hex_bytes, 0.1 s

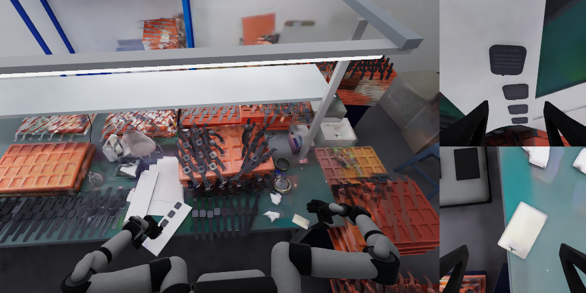R 446 1078 403, -49 87 1, 2 0 100, 89. L -333 1129 380, 20 91 36, -79 -6 61, 54. Camera 1179, -1 78 63, 100 1 0

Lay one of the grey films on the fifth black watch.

8008008008008008000228148128078007F8803602
